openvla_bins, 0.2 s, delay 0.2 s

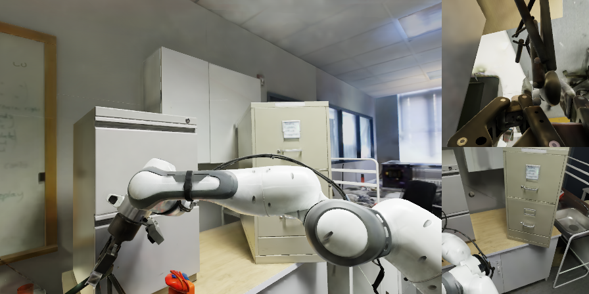R -330 339 560, -47 85 -24, 39 -4 -92, 32. Camera 531, -2 -100 3

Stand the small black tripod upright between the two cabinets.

134 105 125 130 137 130 0
